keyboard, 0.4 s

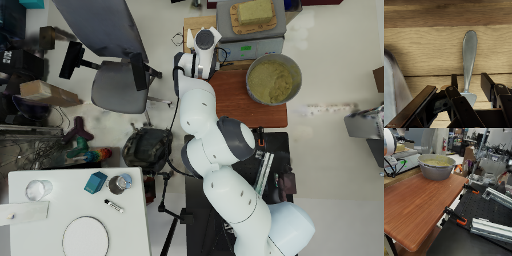R 4 813 507, -1 91 41, -100 0 -3, 36. Camera 844, -8 99 8, 100 8 0

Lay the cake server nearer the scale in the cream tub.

> f2 w1
